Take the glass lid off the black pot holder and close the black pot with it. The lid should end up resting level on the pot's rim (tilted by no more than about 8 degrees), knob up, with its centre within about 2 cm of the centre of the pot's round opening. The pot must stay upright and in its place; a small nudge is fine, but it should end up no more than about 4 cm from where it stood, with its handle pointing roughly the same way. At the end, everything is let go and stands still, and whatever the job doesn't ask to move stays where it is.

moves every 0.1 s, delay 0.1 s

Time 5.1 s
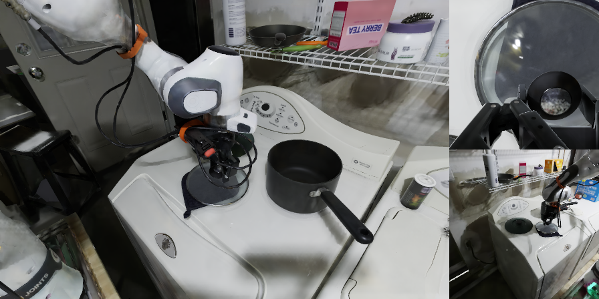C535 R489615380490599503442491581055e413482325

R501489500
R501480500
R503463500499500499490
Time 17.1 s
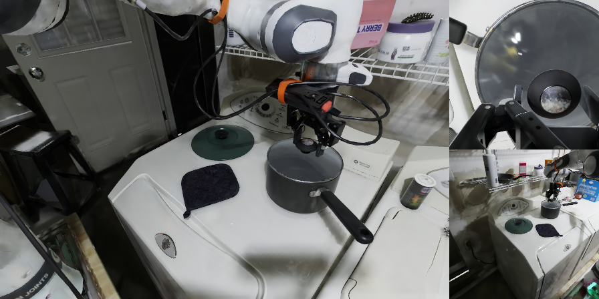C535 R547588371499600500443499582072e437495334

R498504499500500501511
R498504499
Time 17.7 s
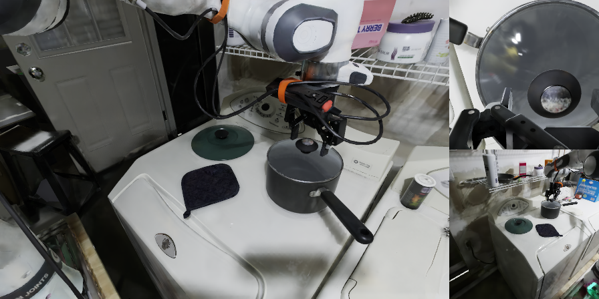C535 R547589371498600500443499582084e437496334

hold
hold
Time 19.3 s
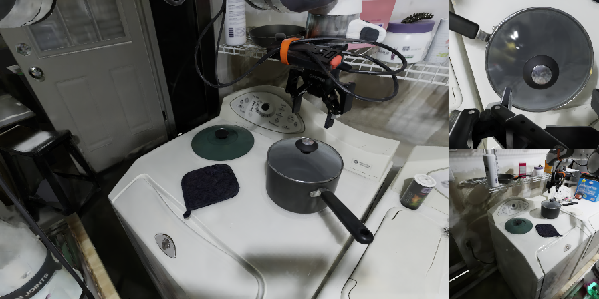C535 R546569372498600501442497582084e434493332

R503500498
R502501498
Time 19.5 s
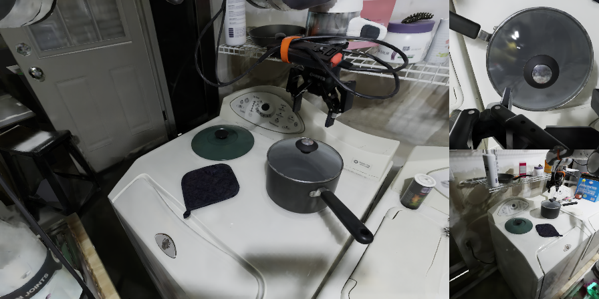C535 R546569372498600501442498582084e434493332

R502502499
R501502500
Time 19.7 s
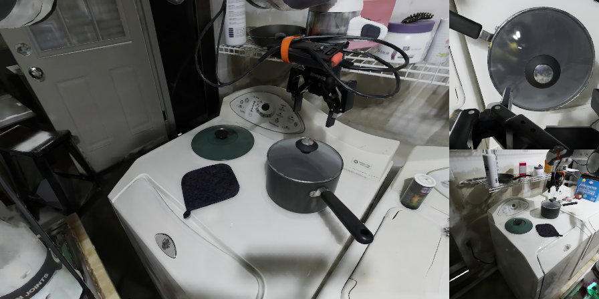C535 R547569371498600500443499582084e435493332

hold
hold
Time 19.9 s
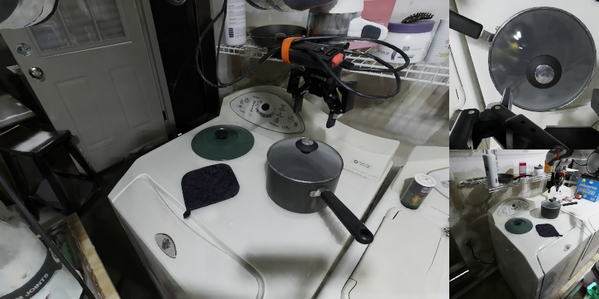C535 R547569371498600500443499582084e435494332

hold
hold
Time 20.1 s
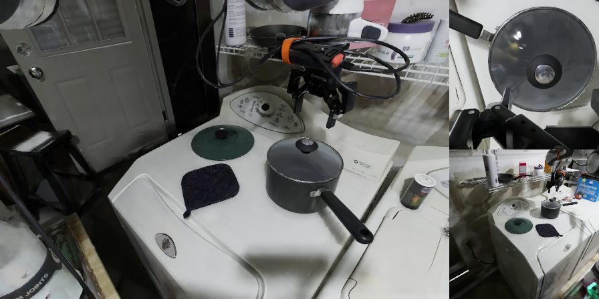C535 R547569371498600500443499582084e435494332

hold
hold
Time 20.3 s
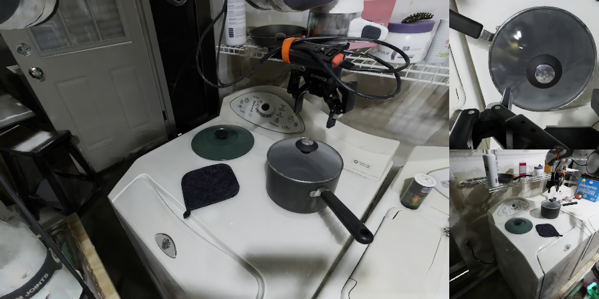C535 R547569371498600500443499582084e435494332

hold
hold
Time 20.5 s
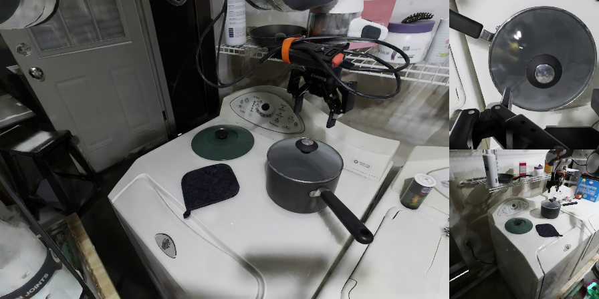C535 R547569371498600500443499582084e435494332

hold
hold
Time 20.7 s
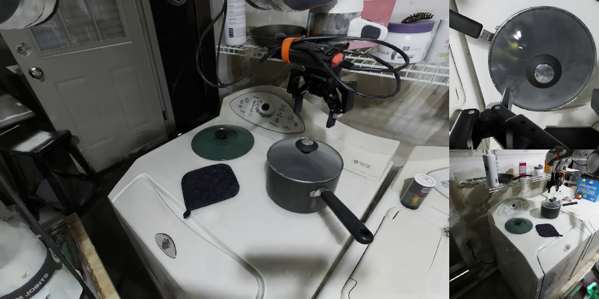C535 R547569371498600500443499582084e435494332

hold
hold
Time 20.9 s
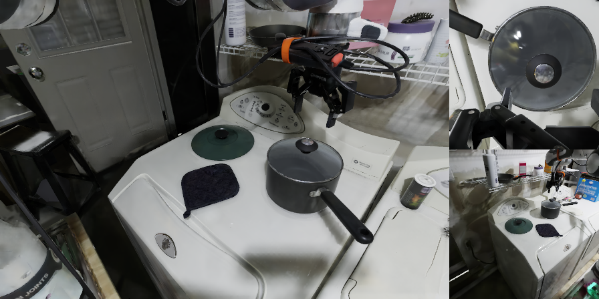C535 R547569371498600500443499582084e435494332

hold
hold
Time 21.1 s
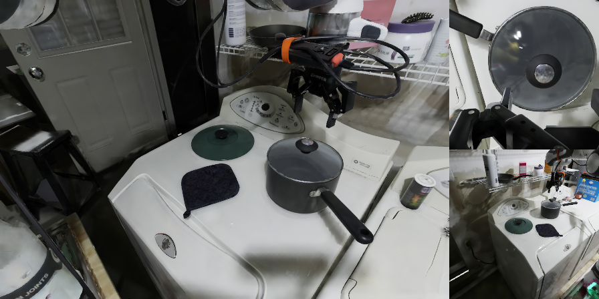C535 R547569371498600500443499582084e435494332

done
